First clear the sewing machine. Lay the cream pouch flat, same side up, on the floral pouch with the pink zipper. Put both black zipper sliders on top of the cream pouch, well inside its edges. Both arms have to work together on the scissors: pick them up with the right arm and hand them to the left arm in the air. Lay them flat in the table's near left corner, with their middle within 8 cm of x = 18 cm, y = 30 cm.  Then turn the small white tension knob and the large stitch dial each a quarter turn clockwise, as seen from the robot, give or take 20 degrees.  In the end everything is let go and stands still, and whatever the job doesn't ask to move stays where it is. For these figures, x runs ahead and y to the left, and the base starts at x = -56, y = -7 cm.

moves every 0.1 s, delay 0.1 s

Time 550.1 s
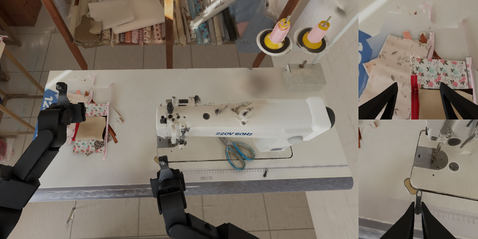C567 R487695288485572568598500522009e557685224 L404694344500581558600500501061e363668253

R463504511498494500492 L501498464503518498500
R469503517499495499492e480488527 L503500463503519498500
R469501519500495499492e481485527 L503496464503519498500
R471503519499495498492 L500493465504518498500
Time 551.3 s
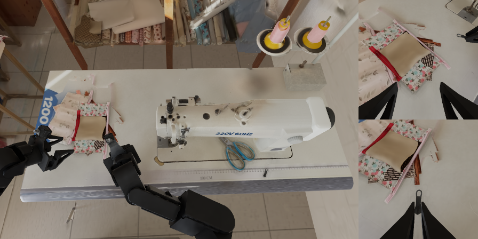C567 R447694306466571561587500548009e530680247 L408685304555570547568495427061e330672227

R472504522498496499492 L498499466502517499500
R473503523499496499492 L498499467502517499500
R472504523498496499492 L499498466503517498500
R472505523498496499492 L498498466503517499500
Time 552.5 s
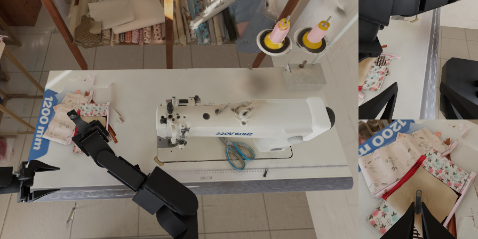C567 R417697325455572553576500565009e504672258 L409679277577562516520501402061e321668216

R497508507 L500504497
R498508506 L500505497
R498508505 L500504497
R497508504 L500502498
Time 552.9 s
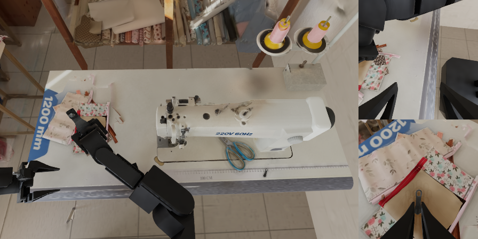C567 R415699327455572553576500565009e501671258 L409680276577562516519501402061e321669216

R497508504
R498507503
R500505502
R500504501
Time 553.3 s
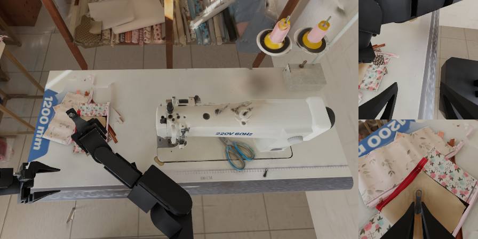C567 R414701328455572553576500565009e500671258 L409680276577562515519501402061e321669216

R500503501
R500504501
R499502500
hold
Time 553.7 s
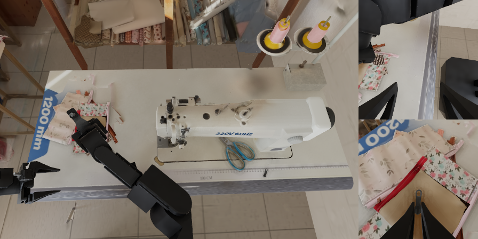C567 R414701328455572553576500565009e499671258 L409680276577562515519501402061e321669216

hold
hold
hold
hold
R500499500500500500540
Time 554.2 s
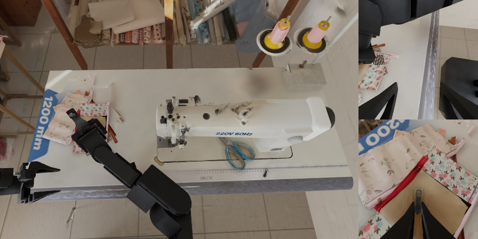C567 R414702328455572553576500565009e499671258 L409680276577562515519501402061e321669216

R500499500500500500540
R505488497500500500540
R510477493500501500520
R518476486502502501507
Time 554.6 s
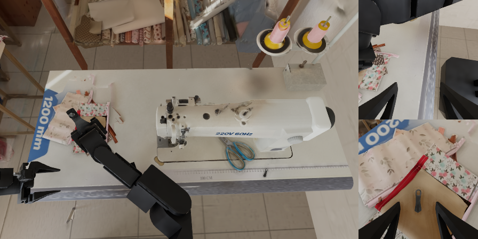C567 R414700327456573552576500564054e500671258 L409680276577562515519501402061e321669216

R528485483503505502500
R533493481502506502500
R531501477501505501500
R529498477502504501500
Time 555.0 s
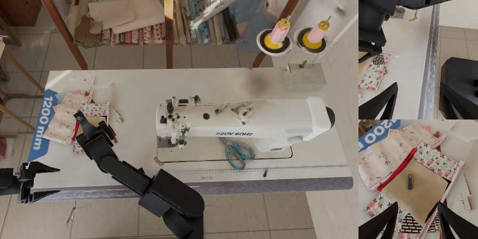C567 R425696321460573556582501558058e510673256 L409680276577562515519501402061e321669216

R530495478503504501500
R531496479503506501500
R531497478502506501500
R530497478502505501500
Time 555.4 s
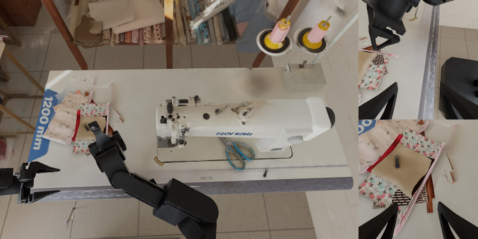C567 R437696314465572560587500550058e520677252 L409680276577562515519501402061e321669216

R532496479502505501500e526514483
R532497478502505501500e526513482
R531498478502506502500
R532497478502506501500
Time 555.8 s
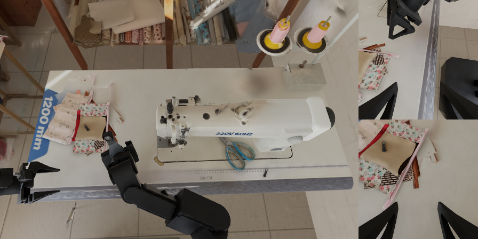C567 R449696306470571564591500542058e530681247 L409680276577562515519501402061e321669216

R531497478502506501500
R532497479502506501500
R532497479502505501500
R534497480503506500500e529494484
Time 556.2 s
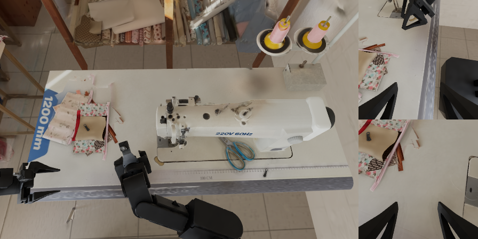C567 R461696299476570567594500534058e539683241 L409680276577562515519501402061e321669216

R535497480502507500500e529491484
R533499480502505499500
R532496483503505500500
R534500483501506500500
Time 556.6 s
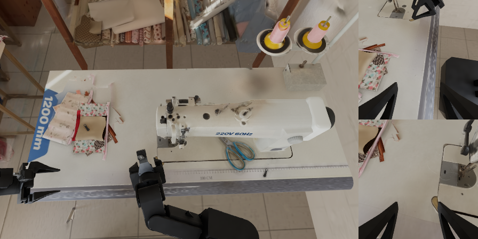C567 R474695293482569570597500524058e549680235 L409680276577562515519501402061e321669216

R537499486502507500500
R537496489503507500500e527490478
R538498489502507500500e527489477
R537499489501506499500
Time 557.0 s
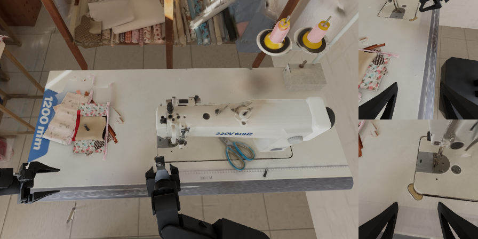C567 R488696289490568573599500514058e558679227 L409680276577562515519501402061e321669216

R536500490501506500500
R537500492501506501500
R539499494501507500500
R539499494501507500500
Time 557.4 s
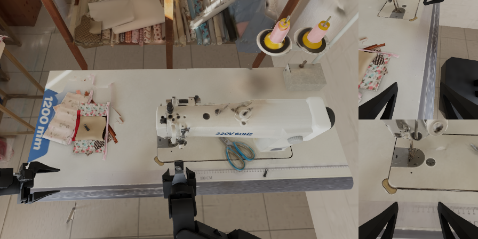C567 R502697287496567574600500505058e566676218 L409680276577562515519501402061e321669216

R537499494502507500500
R539499493502507499500
R537499493501506500500
R539498494501507499500
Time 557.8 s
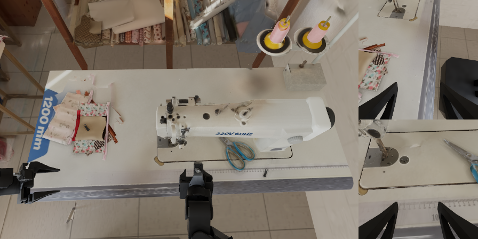C567 R517697286503566575600500496058e573674208 L409680276577562515519501402061e321669216

R539498495501508499500
R539500495501508499500
R542501496501508499500
R543501496500508499500e510493473
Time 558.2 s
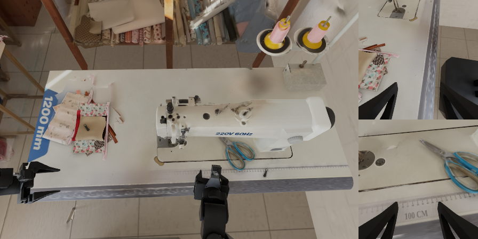C567 R530698284509565575599501487058e578671199 L409680276577562515519501402061e321669216

R544499496501508498500e509493474
R542499496501508499500
R543500495500509498500
R543498496501509498500
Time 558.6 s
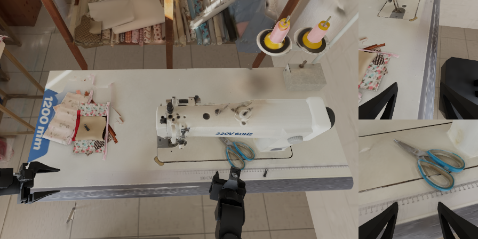C567 R545698283516565574598501478058e581668190 L409680276577562515519501402061e321669216

R541500496501508499500
R543500495501508498500
R543499495501508498500
R543499495500508498500
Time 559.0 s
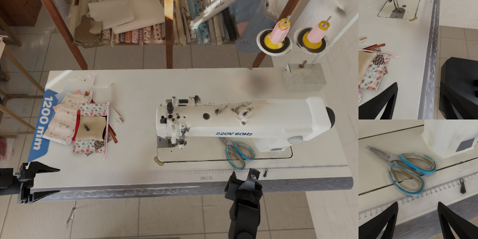C567 R559699282523564574595501469058e583664183 L409680276577562515519501402061e321669216

R541499496500508498500
R528497497501506498500e502496490
R523499497500504499500e501499492
R521500499500503499500
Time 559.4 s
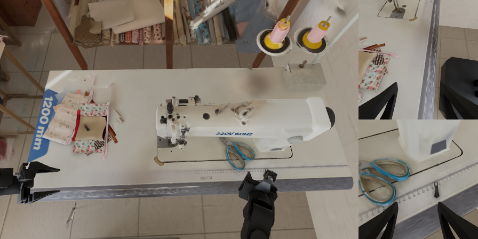C567 R571700281530563572592501461058e585661179 L409680276577562515519501402061e321669216

R525500499501505498500
R519500498501504499500
R513502500
R509503502
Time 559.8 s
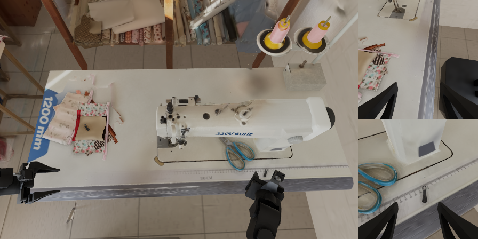C567 R577701281533563571590501457058e585661178 L409680276577562515519501402061e321669216

R508503503
R507503504
R506503505
R506504504
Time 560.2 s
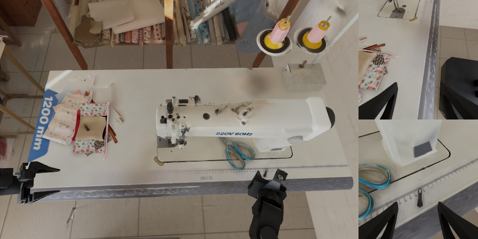C567 R580703282533563570590501457058e584662178 L409680276577562515519501402061e321669216

R505503503
R503501501
R501498501
R502497500
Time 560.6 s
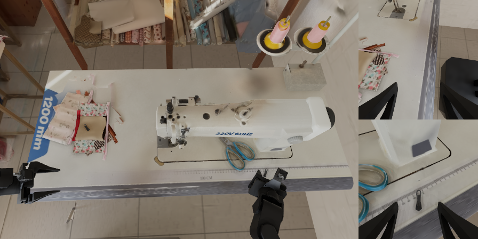C567 R581704283533563570590501456058e584663178 L409680276577562515519501402061e321669216

R501497500
R502497500
R502498500
R502498500
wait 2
R502505503500501500492
R503510506500501500492
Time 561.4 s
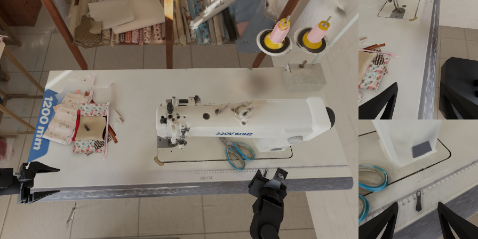C567 R581704283534562570590500456056e584663178 L409680276577562515519501402061e321669216

R501512504499500501485
R499511501499500501485
R500505500500500500485
R498504500500500500485
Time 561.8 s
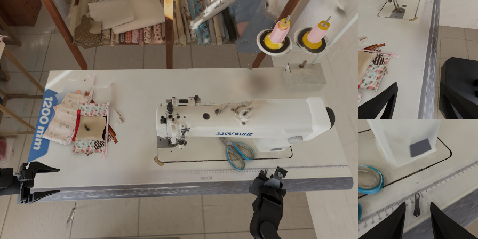C567 R582706285534562570590500456033e584665179 L409680276577562515519501402061e321669216

R498503500499500501485
R497503500499500501486
R494491499500500501489
R489477499500499501492
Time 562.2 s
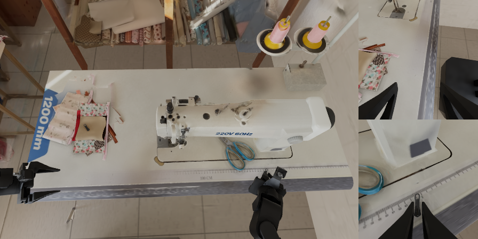C567 R583706284535562570589500455010e584665179 L409680276577562515519501402061e321669216

R476473501501496500494
R469472503502494499495
R460486502501491500495
R458493502501491500493
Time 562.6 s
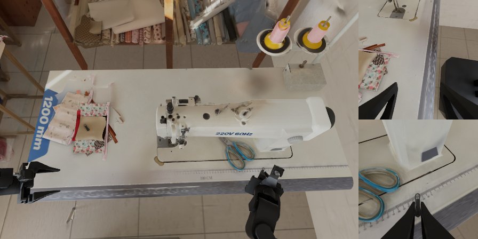C567 R575699285532562571591500458008e584664181 L409680276577562515519501402061e321669216

R457496501500491500493
R454497503500491501493
R455498502500491502493e494515511
R455497502501490502493e493516511
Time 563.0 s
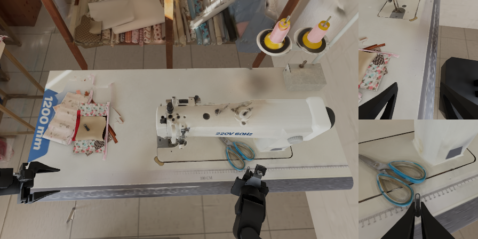C567 R561698285526563573594499467008e583666185 L409680276577562515519501402061e321669216

R457497502501491502493
R457496502501491501493
R457495502501491501493
R456497500500491501493
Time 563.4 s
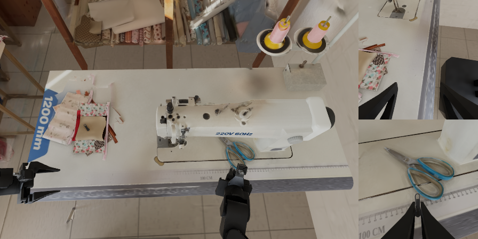C567 R546698286518562576597500477008e580671190 L409680276577562515519501402061e321669216

R457496501501491501493
R457496501501491501493
R457497500500492501493
R457496500500491501493
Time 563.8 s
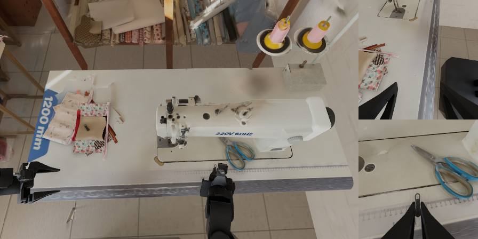C567 R532697287511562577599499487008e577675197 L409680276577562515519501402061e321669216

R457496500501491501493
R459496500501492501493e485515519
R457497500500491502493e484515520
R457497500500491502493
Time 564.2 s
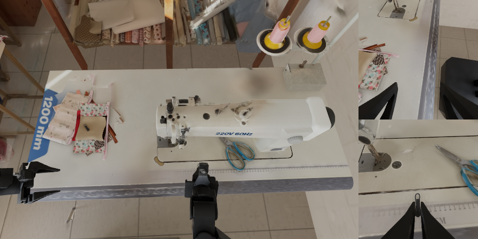C567 R517697287503563578600500497008e572680205 L409680276577562515519501402061e321669216

R459494500501491500493
R458495500501491501493
R459496500500491501493
R459496500500491501493
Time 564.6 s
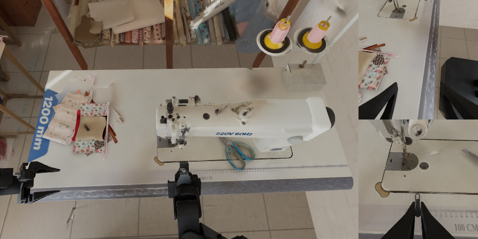C567 R502696288494563578600500507008e565684213 L409680276577562515519501402061e321669216

R461495504501492501493
R461497505500492501493
R464499508500493500493
R465499511500493500493
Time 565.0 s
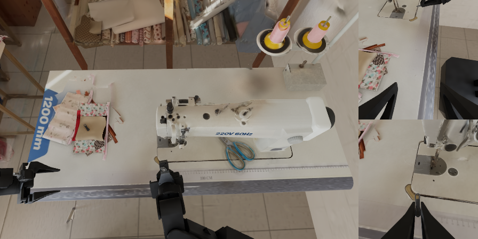C567 R487695289485562577598501519008e557687222 L409680276577562515519501402061e321669216

R466500513499493500493
R467500515499493500493
R468500517500493500493
R469502518499493500493
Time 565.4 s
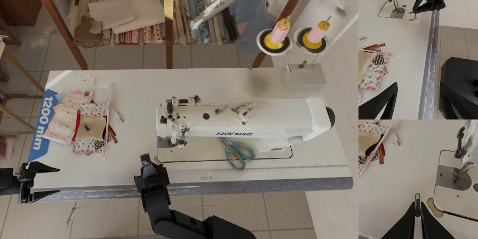C567 R473695295477561576596500529008e549688230 L409680276577562515519501402061e321669216

R470502519498493500493
R471501521499494500493
R472501522499494500493
R471503522498494500493
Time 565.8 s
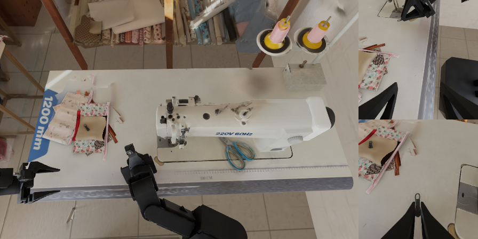C567 R461695302470561573592500539008e541688237 L409680276577562515519501402061e321669216

R473502523499494500493
R472502523499494500493
R474502523498495500493
R472503522498494500493
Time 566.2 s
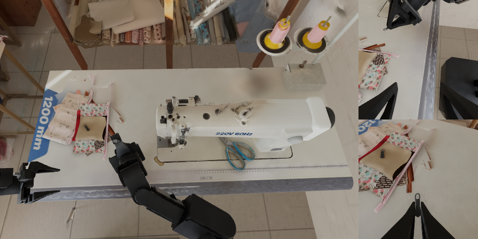C567 R449695311463561570588499548008e532686243 L409680276577562515519501402061e321669216

R472502523499494500493e475496513
R473503523498494500493e475495513
R474502524498495501493
R476497526499496501493
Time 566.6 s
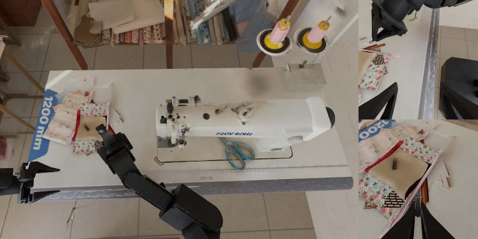C567 R437697318455562565582499558008e523684248 L409680276577562515519501402061e321669216

R477498524499496501493
R478501520498496500493
R486502515498497500493
R490504513
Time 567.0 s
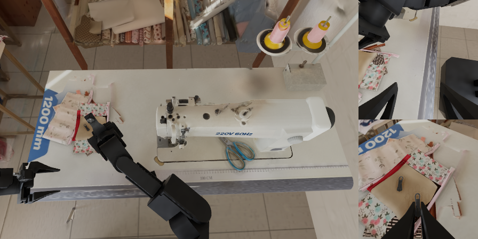C567 R427696327450562561577499563008e514680253 L409680276577562515519501402061e321669216

R491507511499499500493
R489508508
R491504506498499500493
R494504504
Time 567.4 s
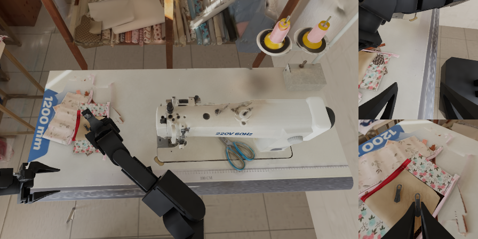C567 R424698331450562560576499565008e510678254 L409680276577562515519501402061e321669216

R496504504
R496506502
R495506502
R495506502
